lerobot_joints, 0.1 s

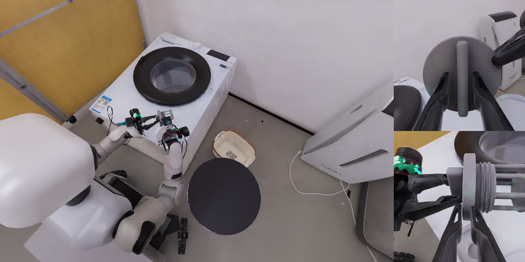R joints -36 -6 18 -6 42 16 60, 354 5 657, 52 80 -30, 81 -58 -13, 9. L joints -20 13 -21 2 -11 -19 -8, 360 46 642, 70 -65 29, -62 -76 -20, 21. Camera 105 -292 1298, 40 21 -89, 51 -86 2
{"right_j1.pos": -35.6, "right_j2.pos": -6.2, "right_j3.pos": 18.5, "right_j4.pos": -6.4, "right_j5.pos": 42.5, "right_j6.pos": 15.8, "right_j7.pos": 59.9, "right_grip.pos": 21, "left_j1.pos": -20.2, "left_j2.pos": 12.6, "left_j3.pos": -20.9, "left_j4.pos": 1.5, "left_j5.pos": -10.9, "left_j6.pos": -19.1, "left_j7.pos": -7.5, "left_grip.pos": 50}

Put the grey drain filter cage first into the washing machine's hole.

{"right_j1.pos": -35.6, "right_j2.pos": -6.2, "right_j3.pos": 18.5, "right_j4.pos": -6.4, "right_j5.pos": 42.5, "right_j6.pos": 15.9, "right_j7.pos": 59.9, "right_grip.pos": 0, "left_j1.pos": -20.3, "left_j2.pos": 12.6, "left_j3.pos": -21.0, "left_j4.pos": 2.0, "left_j5.pos": -10.5, "left_j6.pos": -19.1, "left_j7.pos": -8.4, "left_grip.pos": 0}
